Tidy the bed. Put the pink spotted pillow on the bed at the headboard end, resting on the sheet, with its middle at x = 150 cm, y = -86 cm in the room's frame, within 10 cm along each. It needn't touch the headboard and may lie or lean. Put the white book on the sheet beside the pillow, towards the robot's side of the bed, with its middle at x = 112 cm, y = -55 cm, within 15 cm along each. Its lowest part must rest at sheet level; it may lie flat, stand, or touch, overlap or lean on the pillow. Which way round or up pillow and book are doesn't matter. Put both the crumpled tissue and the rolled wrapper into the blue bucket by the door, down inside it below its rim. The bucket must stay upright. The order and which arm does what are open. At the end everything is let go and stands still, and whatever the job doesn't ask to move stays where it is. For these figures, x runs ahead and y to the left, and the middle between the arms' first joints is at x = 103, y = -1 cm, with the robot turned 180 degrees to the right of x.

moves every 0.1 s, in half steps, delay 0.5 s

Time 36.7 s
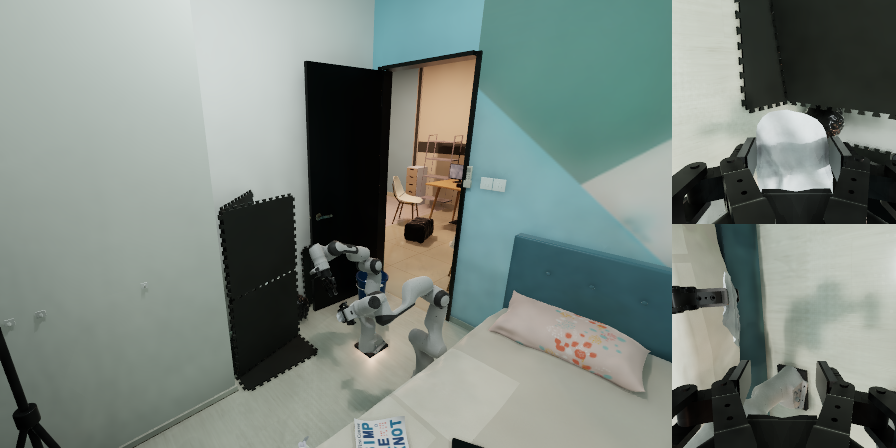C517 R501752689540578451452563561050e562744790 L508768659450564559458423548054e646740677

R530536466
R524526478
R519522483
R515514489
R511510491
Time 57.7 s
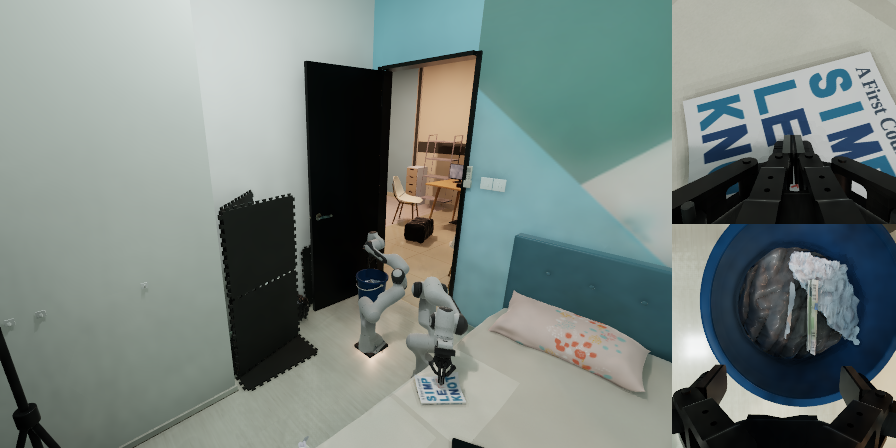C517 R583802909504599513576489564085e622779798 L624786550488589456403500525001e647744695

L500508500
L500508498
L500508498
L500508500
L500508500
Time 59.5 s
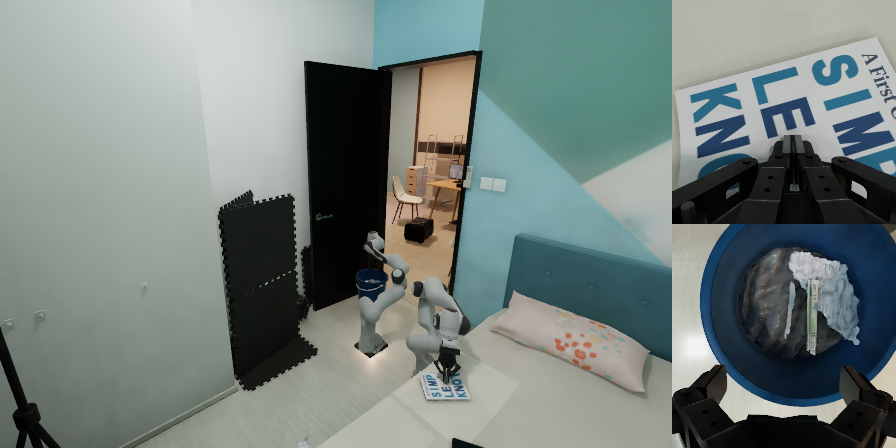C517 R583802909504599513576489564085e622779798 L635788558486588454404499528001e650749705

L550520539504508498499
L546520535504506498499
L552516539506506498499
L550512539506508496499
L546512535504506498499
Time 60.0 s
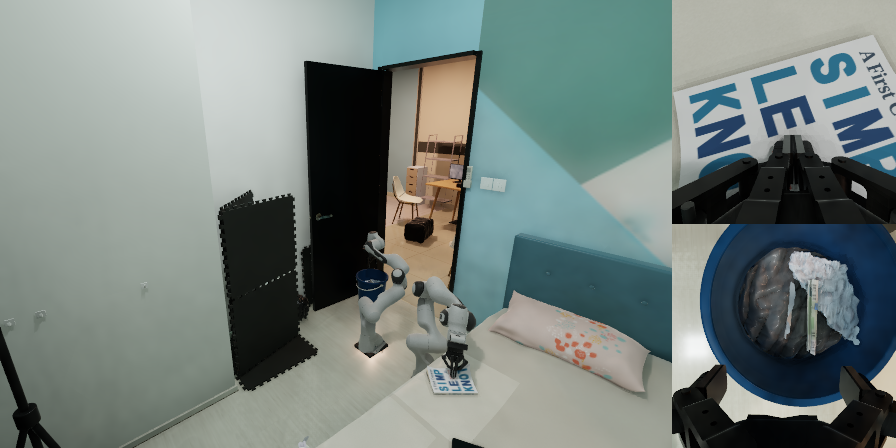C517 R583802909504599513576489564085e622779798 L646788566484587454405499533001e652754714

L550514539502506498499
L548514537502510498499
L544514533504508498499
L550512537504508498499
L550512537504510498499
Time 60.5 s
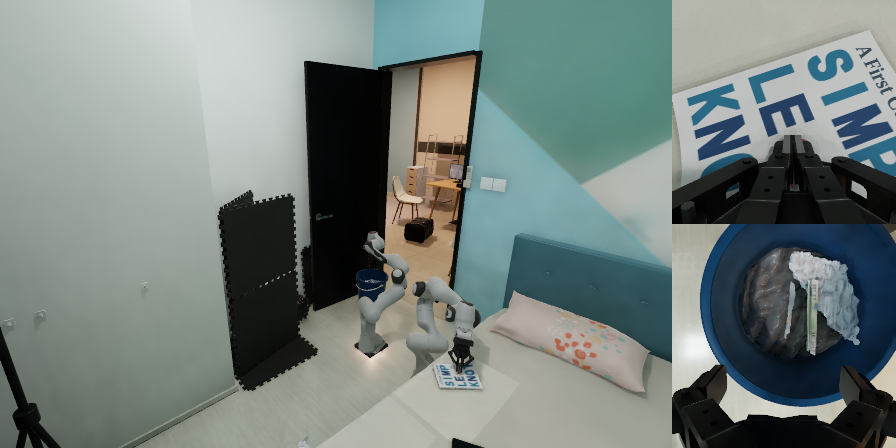C517 R583802909504599513576489564085e622779798 L657788575481588456407499537001e654758718

L546512533504508500499
L550514537502508500499
L548516537502510496499
L544516533504508498499
L550516537504508498499
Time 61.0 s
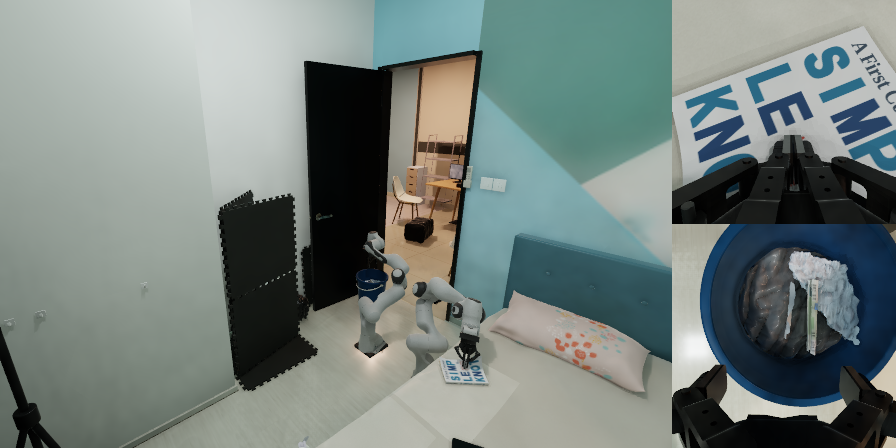C517 R583802909504599513576489564085e622779798 L666788582479588457410500544001e655763723

L552518539504512498499
L548516535504508498499
L550518539504510500499
L550520539504512496499
L548520535506510498499
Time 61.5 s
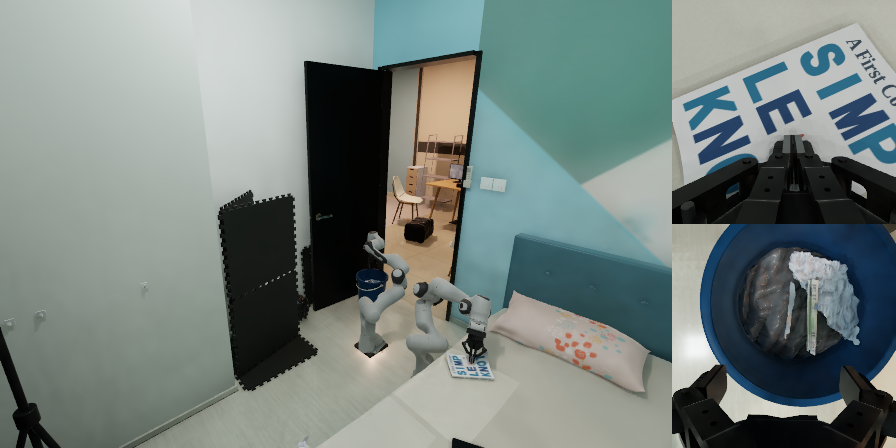C517 R583802909504599513576489564085e622779798 L677788590475587458414500550001e657766727

L552518537506510498499
L552514539504514498499
L548512535506510498499
L552510537504510498499
L550510535504514498499
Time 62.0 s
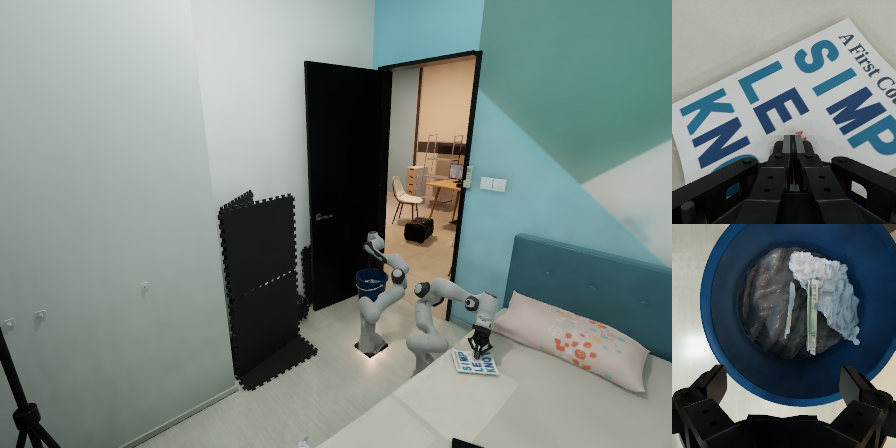C517 R583802909504599513576489564085e622779798 L689788599472587460418500558001e659768728

L546510531504510500499
L550512533502510500499
L550514533502514496499
L548516533504510498499
L548516533504510500499
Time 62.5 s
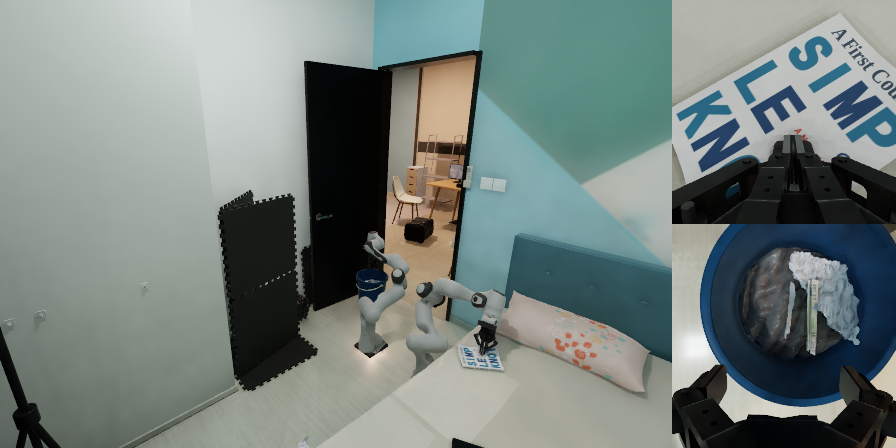C517 R583802909504599513576489564085e622779798 L699788607469588464425500566001e662770728

L544518529504512498499
L546508531506510498499
L538498527506508498499
L521470509504504498499
L516450497
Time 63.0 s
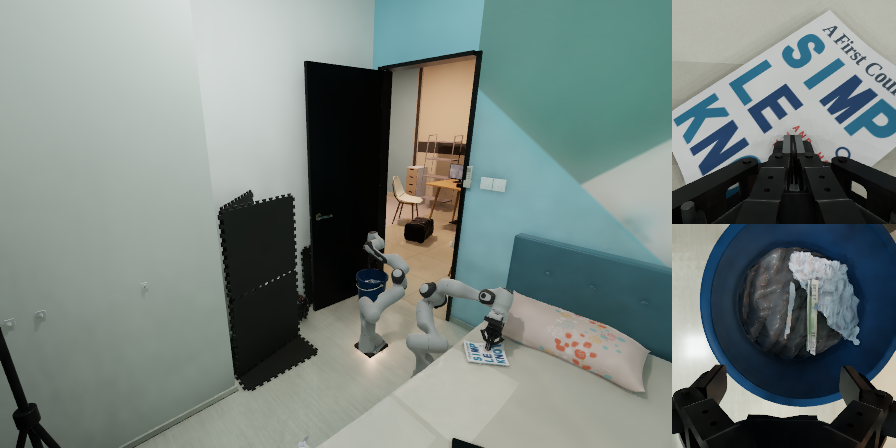C517 R583802909504599513576489564085e622779798 L709788615465587466431500572001e666770728

L518428493500500500540
L525422492502502500540
L537414488502502500540
L543410489502502500540
L543420491502500502540
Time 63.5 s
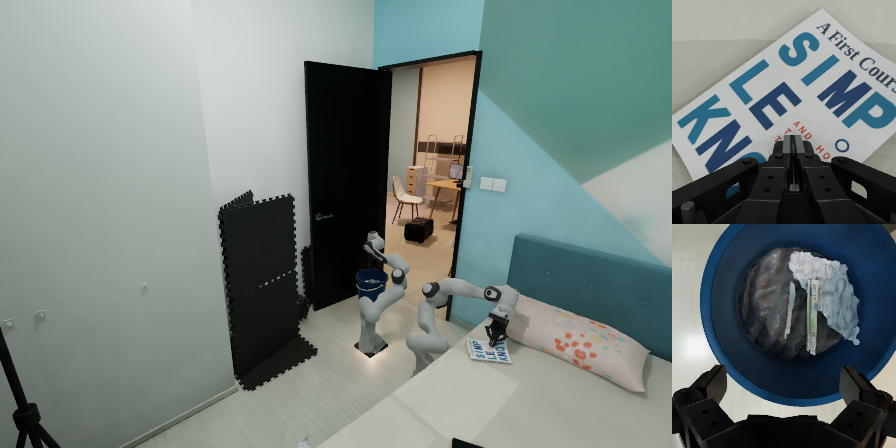C517 R583802909504599513576489564085e622779798 L716783619464588469435500576001e670768723

L537428492502500502540
L526452494502500500540
L518468495502500500534
L508488499500502500525
L506496498500502500516
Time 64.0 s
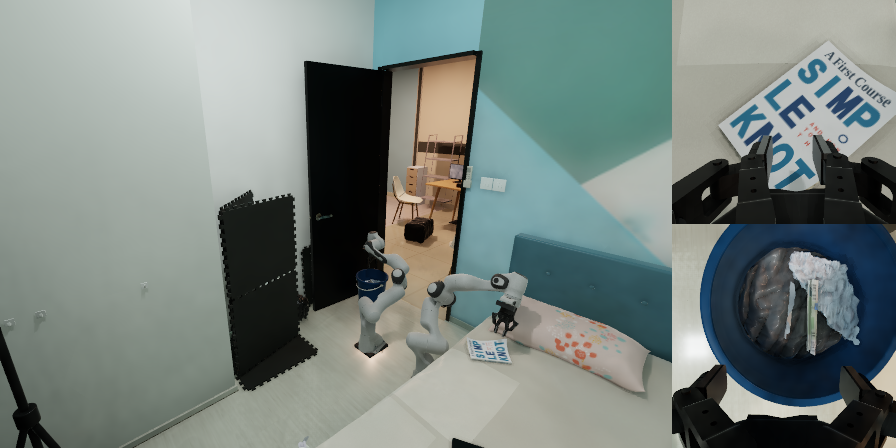C517 R583802909504599513576489564085e622779798 L724761617464588469435500576041e674760712

L502502498500500500507
hold
L500500500
hold
hold
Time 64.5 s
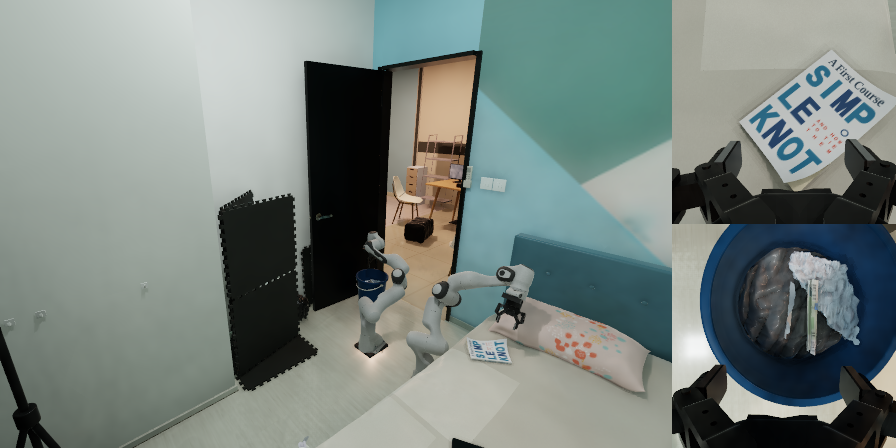C517 R583802909504599513576489564085e622779798 L728754617464588470435500576085e678756703

hold
hold
hold
hold
hold
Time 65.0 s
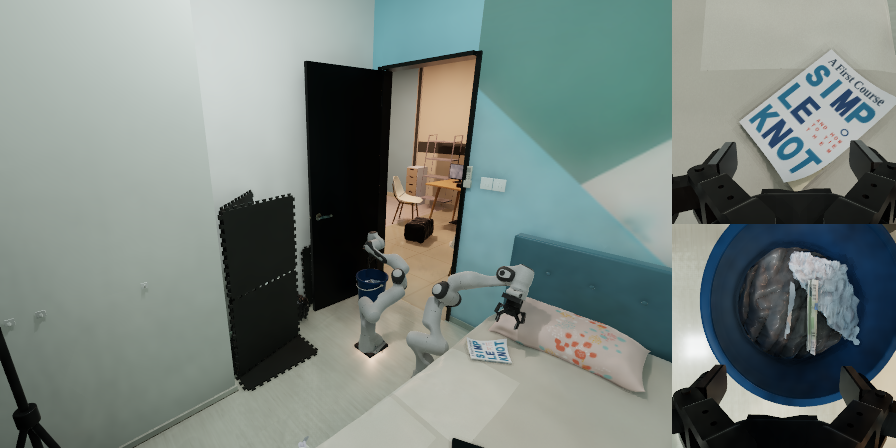C517 R583802909504599513576489564085e622779798 L728754617464588470435500576085e678756703

hold
hold
hold
hold
hold
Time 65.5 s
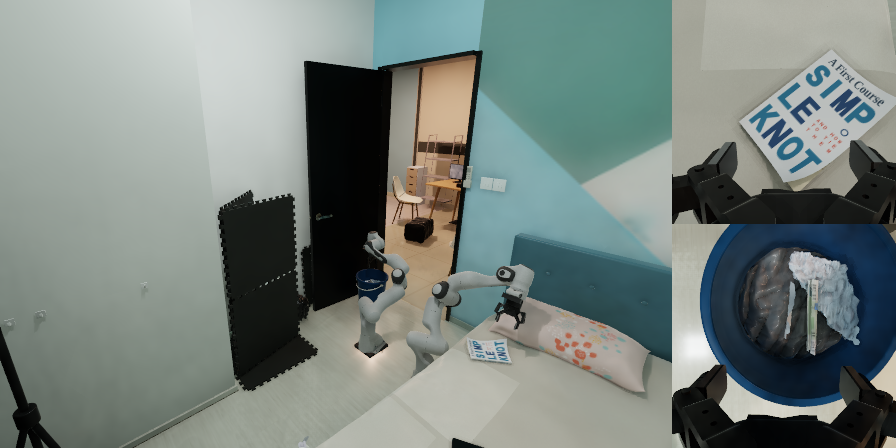C517 R583802909504599513576489564085e622779798 L728754617464588470435500576085e678756703

hold
hold
hold
hold
hold
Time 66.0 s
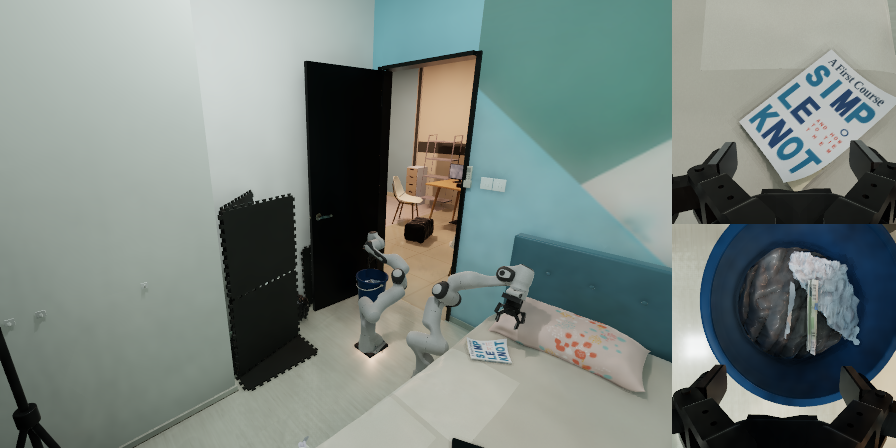C517 R583802909504599513576489564085e622779798 L728754617464588470435500576085e678756703

done
